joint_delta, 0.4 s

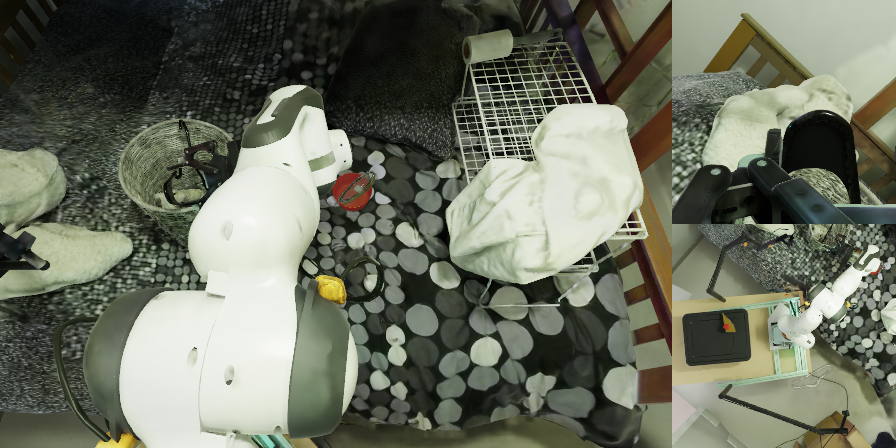R joints 43 21 -5 -109 74 83 5, 246 536 384, -81 57 -14, 37 68 64, 70. Camera 183 31 1011, 32 32 -89, 71 -71 0

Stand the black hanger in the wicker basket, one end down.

R494505496509495490501505
